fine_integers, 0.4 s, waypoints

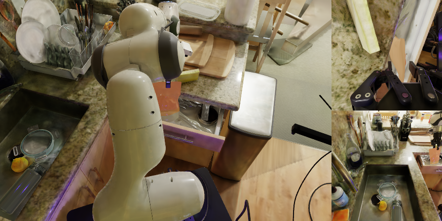R 550 -246 211, -36 11 -92, -87 30 38, 45. Camera -162 22 1003, 57 -21 -80, -33 -94 1
55019,-24617,21138,16713,-23350,-4517,4517

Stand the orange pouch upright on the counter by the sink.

54268,-23798,19398,16910,-23481,-4390,205
